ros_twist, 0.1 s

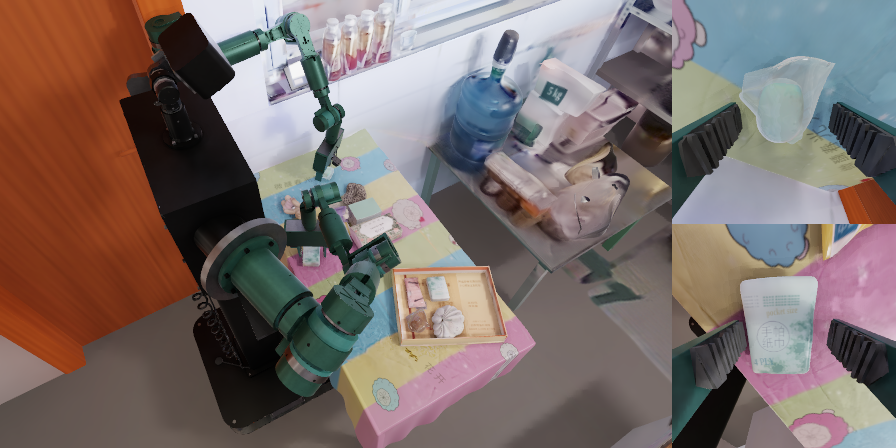R 204 49 28, 3 5 -100, 88 -47 1, 71. L 395 352 31, -12 14 -98, -77 -64 0, 75. Camera -75 -649 1230, 27 52 -81, 89 -46 0

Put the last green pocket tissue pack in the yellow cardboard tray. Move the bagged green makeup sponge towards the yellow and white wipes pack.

right_twist: {linear: {x: -0.003, y: 0.002, z: -0.009}, angular: {x: 0.00, y: 0.00, z: 0.00}}
right_gripper: {position: 0.072}
left_twist: {linear: {x: -0.003, y: 0.002, z: -0.010}, angular: {x: 0.00, y: 0.00, z: 0.00}}
left_gripper: {position: 0.076}
